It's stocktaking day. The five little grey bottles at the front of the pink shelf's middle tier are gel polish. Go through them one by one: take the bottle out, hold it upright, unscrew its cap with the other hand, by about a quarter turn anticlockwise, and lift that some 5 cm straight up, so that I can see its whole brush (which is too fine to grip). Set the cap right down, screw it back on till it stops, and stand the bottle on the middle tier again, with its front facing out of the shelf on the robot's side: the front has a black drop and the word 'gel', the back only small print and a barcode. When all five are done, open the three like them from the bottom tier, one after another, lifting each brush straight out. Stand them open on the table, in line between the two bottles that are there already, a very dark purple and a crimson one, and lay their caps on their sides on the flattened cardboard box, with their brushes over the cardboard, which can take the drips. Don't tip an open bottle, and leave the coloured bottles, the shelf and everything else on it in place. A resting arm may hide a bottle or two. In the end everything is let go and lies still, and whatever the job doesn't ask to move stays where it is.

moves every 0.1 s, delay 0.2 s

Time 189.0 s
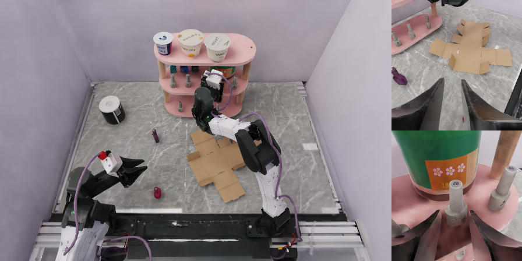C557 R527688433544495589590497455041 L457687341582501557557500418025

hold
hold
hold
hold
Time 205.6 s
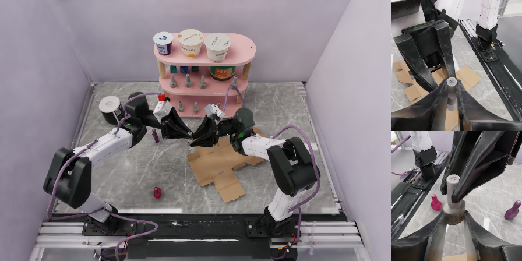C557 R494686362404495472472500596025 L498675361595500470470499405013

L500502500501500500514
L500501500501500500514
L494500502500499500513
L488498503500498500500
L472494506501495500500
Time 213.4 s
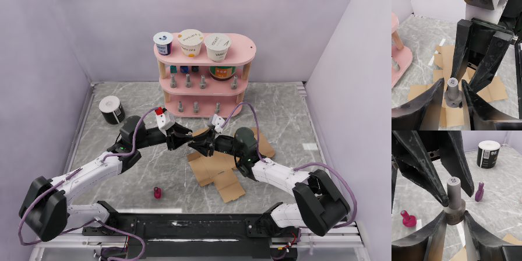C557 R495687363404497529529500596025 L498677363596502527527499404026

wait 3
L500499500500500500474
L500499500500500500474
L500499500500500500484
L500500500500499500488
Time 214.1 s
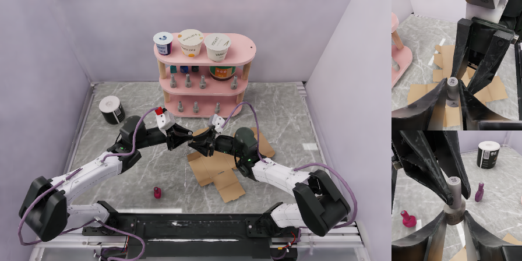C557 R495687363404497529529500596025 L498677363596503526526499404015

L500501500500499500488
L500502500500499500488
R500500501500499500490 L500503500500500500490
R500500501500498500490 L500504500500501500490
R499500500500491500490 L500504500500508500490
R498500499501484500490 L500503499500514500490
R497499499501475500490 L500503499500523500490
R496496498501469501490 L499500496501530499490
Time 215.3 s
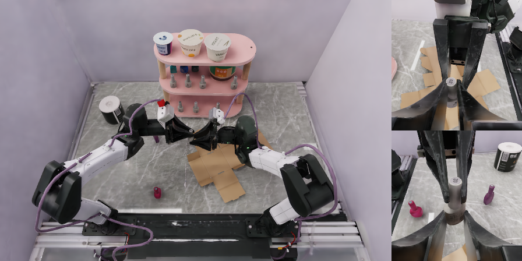C557 R495688367400496504504501600025 L499678366600503501501497400013

R498496485502477500490 L498496483501522499490
R498498488502484500490 L498498487500514500490
R498500490500489499490 L498500490500508500490
R498501492499492498490 L498502492499506500490
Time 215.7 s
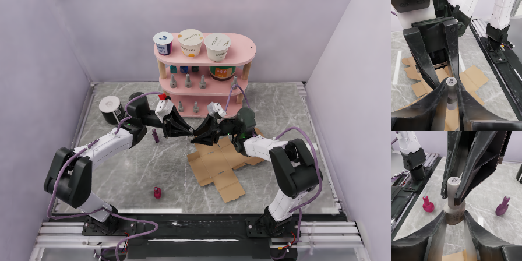C557 R495686366402494480480499598025 L499676364597501476476499403013

R497503493498494498490 L498503494499504501490
R497504494498495498490 L498504495498503501490
R497504495497495498490 L498505496497503501490
R497504495497496498490 L498504496498502501490
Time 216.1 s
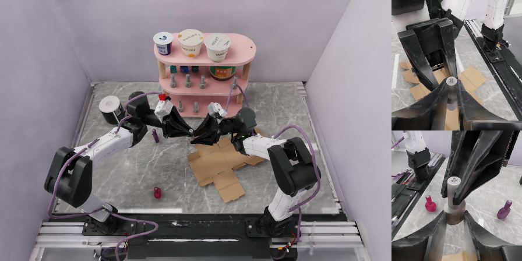C557 R495685365403494476476497597025 L499675363596500473473501404013

R498504496497497498490 L498504497498502501490
R498503497 L499503498
R498503498 L499503499
R499502499 L500502500
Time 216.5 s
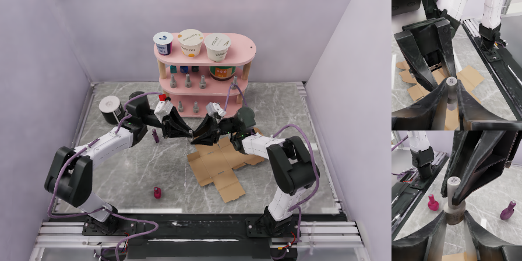C557 R494685364404494473473498596025 L499676362596501471471500404013

hold
hold
hold
hold
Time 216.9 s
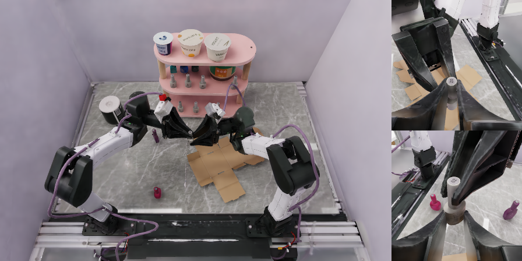C557 R494686363404495472472500596025 L499676362595501470470499405013

hold
hold
R500499501501501501526
R500499501501501501526
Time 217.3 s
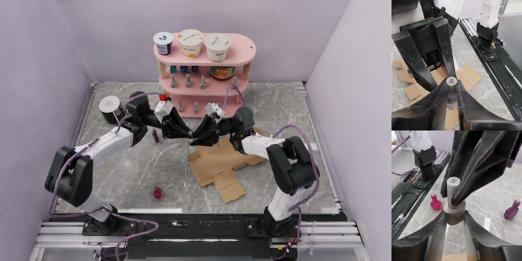C557 R494686363404495472472501596025 L499676362595501470470498405013

R500499501501501501524
R502498506501504501500
R503498509501510501500 L500500501500494500490
R503498509501515501500 L500500501500489500490
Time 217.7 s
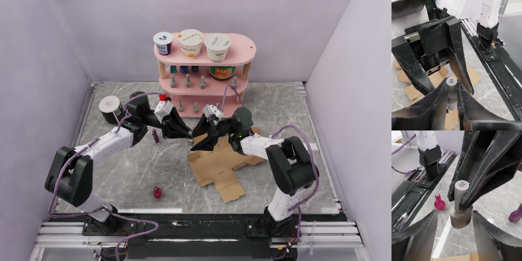C557 R493686361405496468468501595050 L499676362595501470470498405013

R502498507500524501500 L500500501500480500490
R503500506499531501500 L500494500502473499490
R502503508499536500500 L500488501503467499490
R500506510498538500500 L499487505503464499490
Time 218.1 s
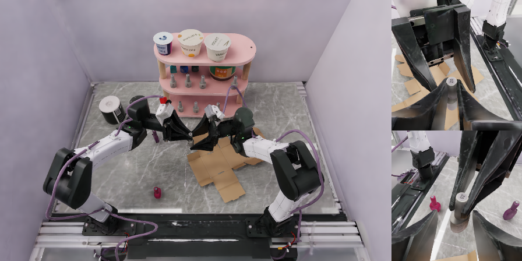C557 R494685361403495478478499598050 L499680362598502479479495402013

R501508513498540499500 L498491510502462499490
R503511516497542499500 L497497514500460500490
R505511518498543498500 L495500516499459500490
R507510520498544498500 L493499517499458500490
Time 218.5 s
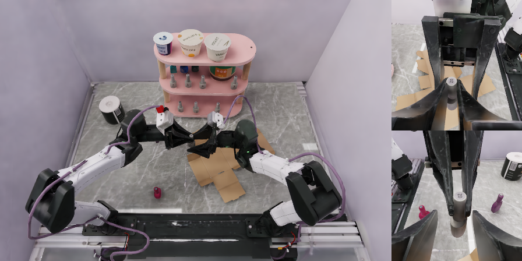C557 R493684359400494507507498600050 L500677360600502508508500400013

R509511522498543498500 L491497517500459500490
R511512524498542498500 L488495518500460499490
R512512521499534499500 L487495518501467499490
R512507518500527500500 L487496516501475499490
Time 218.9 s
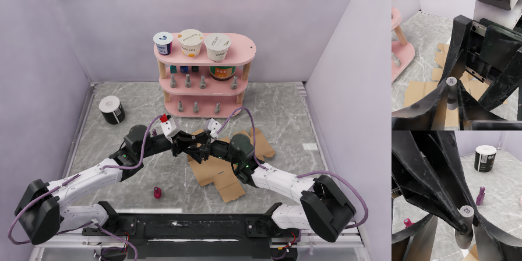C557 R491685360408496539539499592051 L501678360592504539539500408013

R514503516501519501500 L488497513501483499490
R512501513501513501500 L490496509501489499490
R511501509501509501500 L493495505501494498490
R508501506501506501500 L495494502501496498490
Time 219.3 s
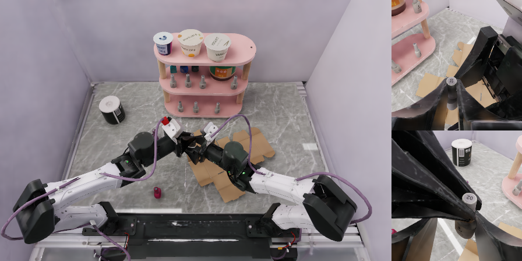C557 R492687362418498557558499582051 L499678363581505558558501419013

R507501504501505501500 L496493500501498498490
R505501502501503501500 L497493500
R504499501 L498493499
R501495500 L499494499
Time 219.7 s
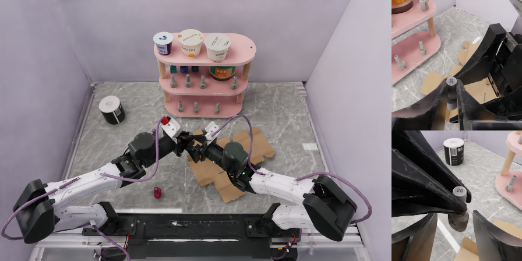C557 R494688364422499562562499578051 L497679364579505562562501421013

R500493500 L500497499
R500494500
R500496500
hold
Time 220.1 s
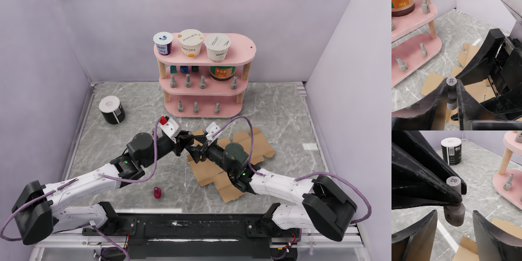C557 R495688364422498563563499578051 L497677364578504562562501422013

hold
hold
hold
R500500499500500499460
R500500499500500499460
